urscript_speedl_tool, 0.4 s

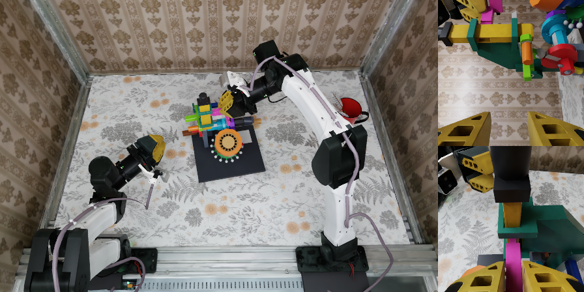R -5 703 526, -85 50 -15, -17 1 99, 12. L -186 758 451, 70 -2 71, 2 100 1, 26. Camera 965, -2 87 50, 100 2 0

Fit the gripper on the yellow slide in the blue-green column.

speedl(in_tool([0.018, -0.008, 0.013, 0.05, 0.06, -0.05]), a=5) # right
rq_move(234) # right
speedl(in_tool([0.000, 0.000, 0.000, 0.00, 0.00, 0.00]), a=5) # left
rq_move(183) # left
